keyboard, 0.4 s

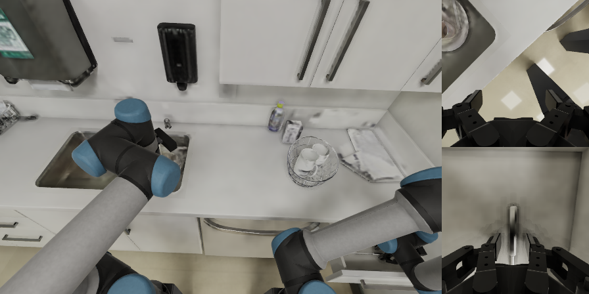R 792 1042 277, 3 100 0, -3 0 -100, 34. L -210 593 389, -2 100 0, 71 1 -70, 85. Camera 897, 2 74 67, 100 -3 0

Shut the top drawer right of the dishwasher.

R> r64 s1 i1 x8
